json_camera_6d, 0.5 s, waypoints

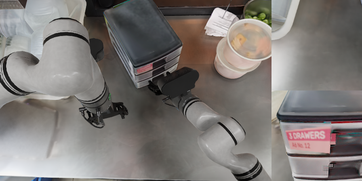R 82 -38 739, -31 -41 86, 89 -44 12, 62. L -69 71 578, 6 36 93, 97 -23 3, 61. Camera 713, -5 -36 -93
{"right": {"position": [0.082, -0.038, 0.739], "rotation": [-0.327, -0.802, -0.500, 0.892, -0.437, 0.118], "gripper": 0.062}, "left": {"position": [-0.069, 0.071, 0.578], "rotation": [-0.229, -0.904, 0.361, 0.972, -0.234, 0.031], "gripper": 0.061}}

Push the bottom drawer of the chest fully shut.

{"right": {"position": [0.110, -0.001, 0.674], "rotation": [-0.332, -0.802, -0.497, 0.892, -0.439, 0.111], "gripper": 0.062}, "left": {"position": [-0.069, 0.071, 0.578], "rotation": [-0.228, -0.904, 0.362, 0.972, -0.232, 0.032], "gripper": 0.062}}
